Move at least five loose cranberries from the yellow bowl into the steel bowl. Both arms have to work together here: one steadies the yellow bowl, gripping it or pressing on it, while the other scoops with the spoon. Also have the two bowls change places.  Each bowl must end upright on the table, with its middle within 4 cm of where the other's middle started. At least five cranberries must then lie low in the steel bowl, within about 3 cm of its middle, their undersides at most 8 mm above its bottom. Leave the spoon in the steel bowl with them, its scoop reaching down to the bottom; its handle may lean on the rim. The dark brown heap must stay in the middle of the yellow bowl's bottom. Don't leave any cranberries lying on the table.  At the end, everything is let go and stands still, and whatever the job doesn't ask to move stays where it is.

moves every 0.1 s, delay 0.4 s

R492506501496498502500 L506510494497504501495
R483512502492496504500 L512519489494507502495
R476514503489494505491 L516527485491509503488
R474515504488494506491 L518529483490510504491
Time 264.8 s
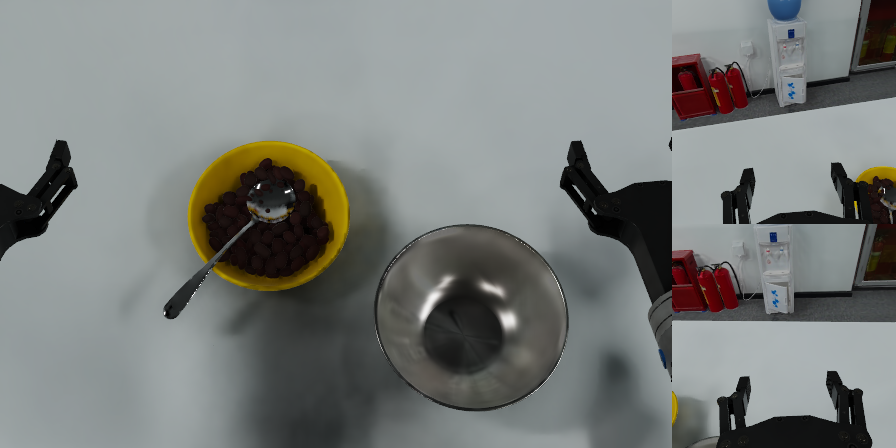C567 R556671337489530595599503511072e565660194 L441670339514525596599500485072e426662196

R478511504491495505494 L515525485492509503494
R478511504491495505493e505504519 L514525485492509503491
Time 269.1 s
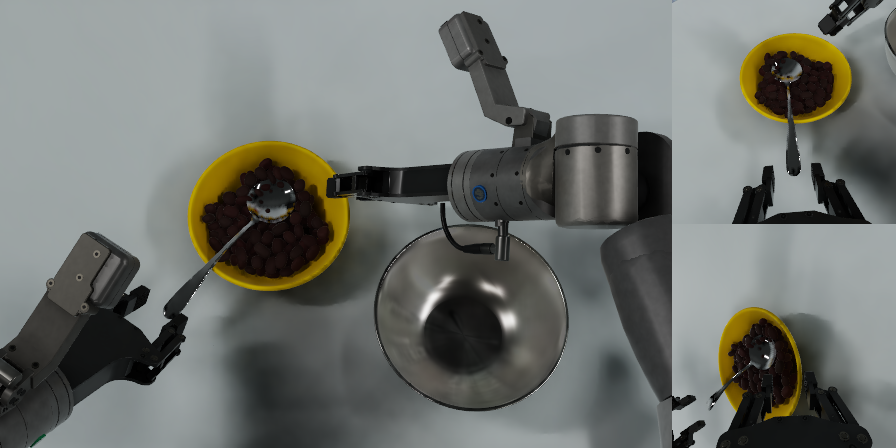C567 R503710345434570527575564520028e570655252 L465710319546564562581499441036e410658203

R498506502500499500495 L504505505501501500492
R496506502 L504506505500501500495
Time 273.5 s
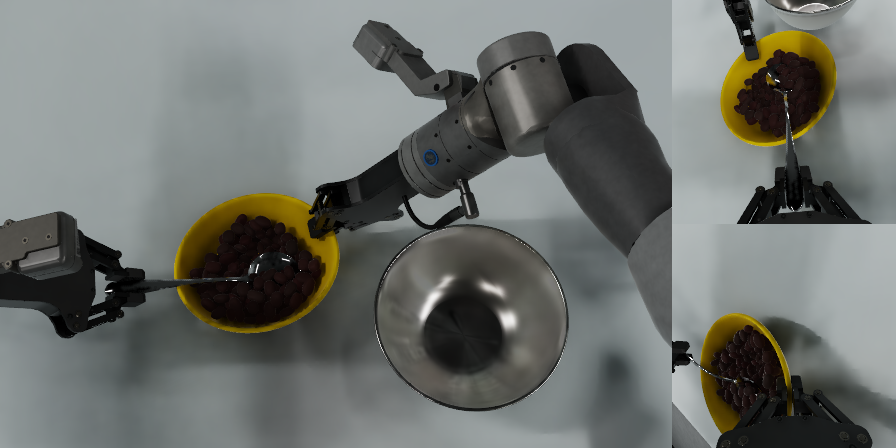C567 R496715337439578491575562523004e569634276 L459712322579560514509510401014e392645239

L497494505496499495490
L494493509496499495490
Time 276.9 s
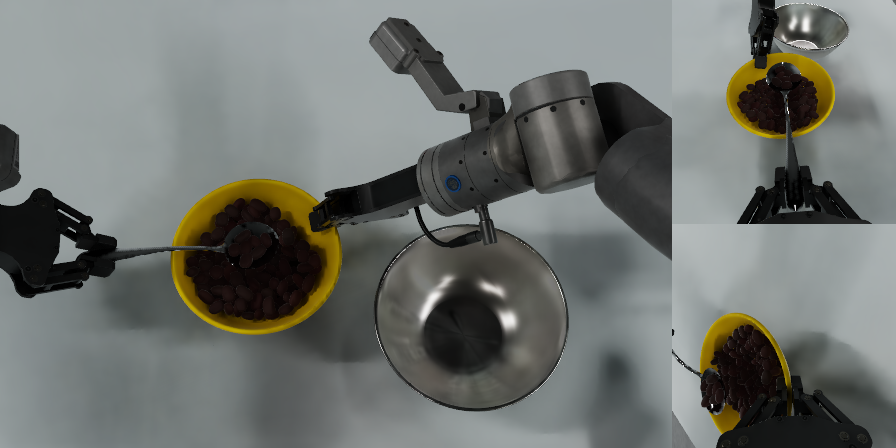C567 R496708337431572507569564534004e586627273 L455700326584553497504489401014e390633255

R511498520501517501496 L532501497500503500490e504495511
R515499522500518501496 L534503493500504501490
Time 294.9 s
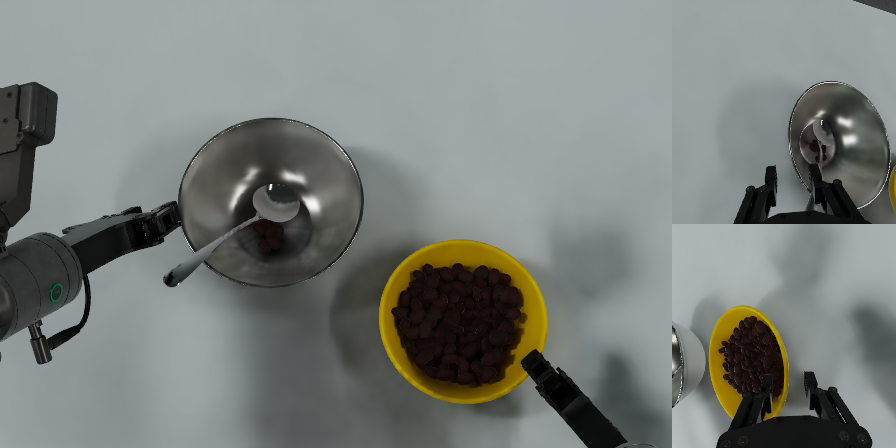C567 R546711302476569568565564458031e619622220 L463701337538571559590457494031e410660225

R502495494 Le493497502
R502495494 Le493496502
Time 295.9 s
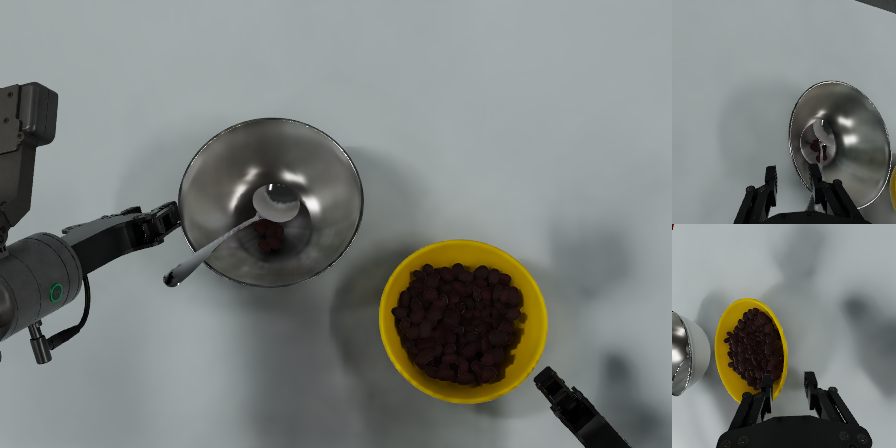C567 R547707298476569568565564458031e621617219 L463701337537571560590457494031e408659226

hold
hold
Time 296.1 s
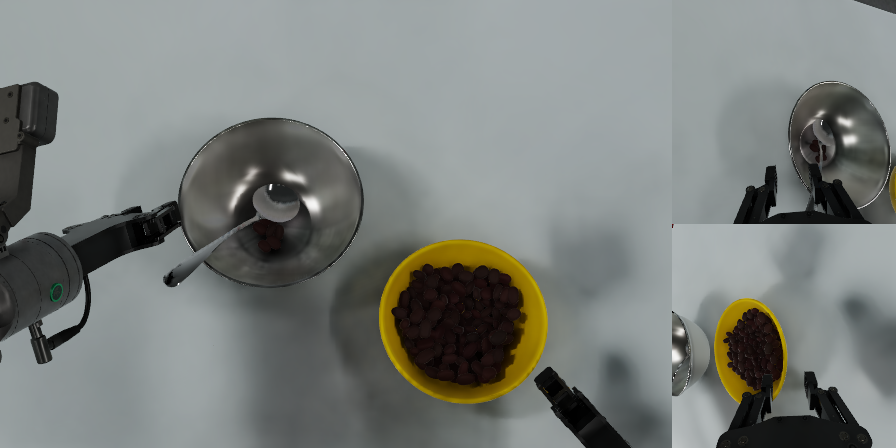C567 R547707298476569568565564458031e621617219 L463701337537571560590457494031e408659226

hold
hold
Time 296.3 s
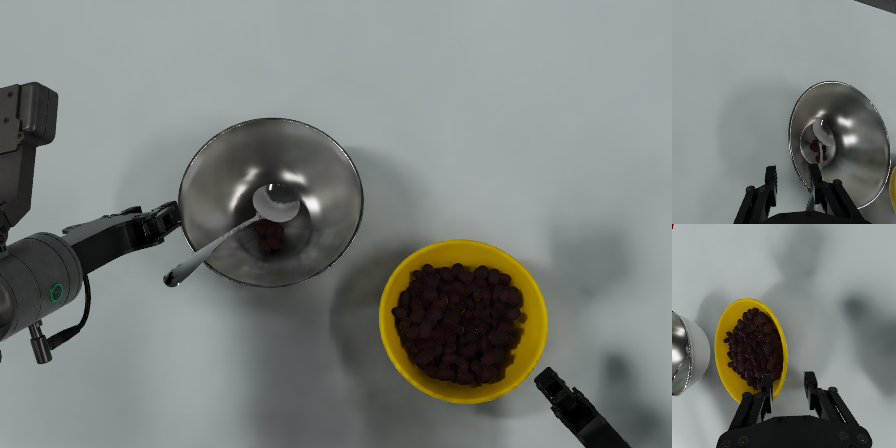C567 R547707298475569568565564458031e621617219 L463701337537571560590457494031e408659226

hold
hold
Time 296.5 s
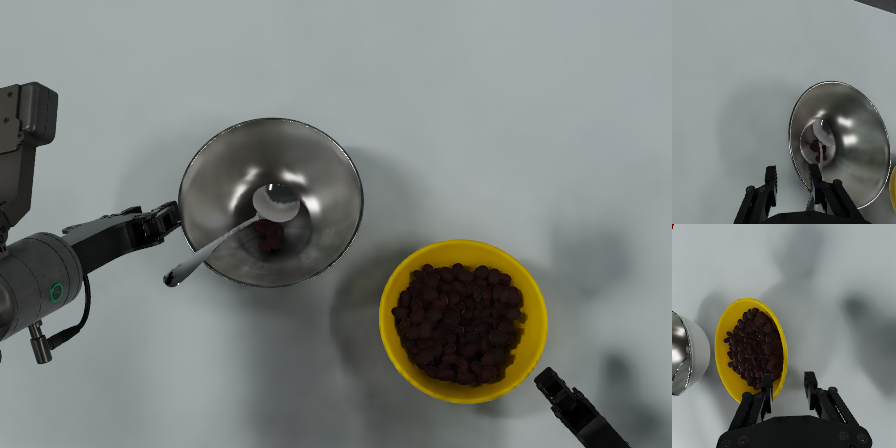C567 R547707298475569568565564458031e621617219 L463701337537571560590457494031e408659226

hold
hold
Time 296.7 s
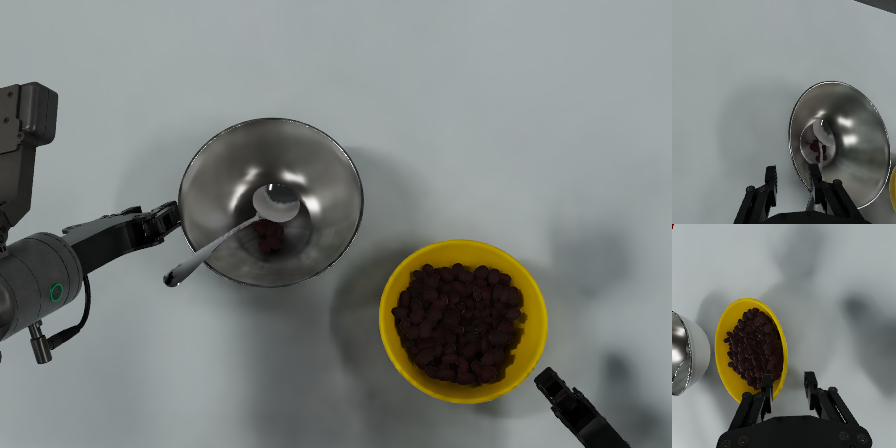C567 R547707298475569568565564458031e621617219 L463701337537571560590457494031e408659226

hold
hold
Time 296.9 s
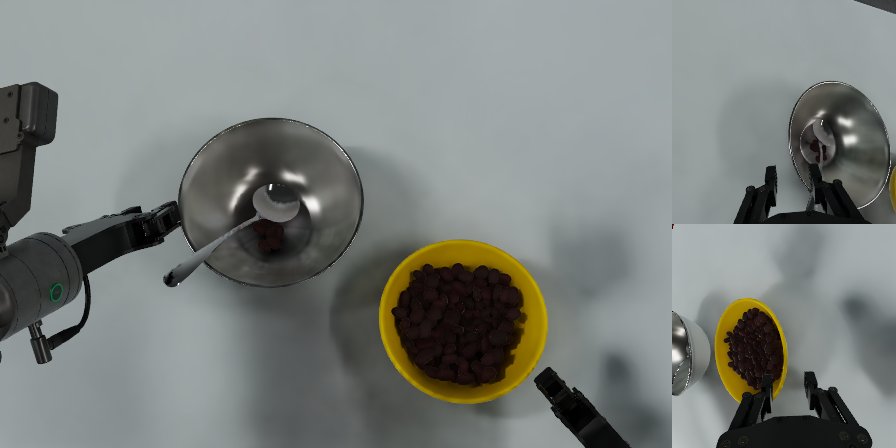C567 R547707298475569568565564458031e621617219 L463701337537571560590457494031e408659226

done
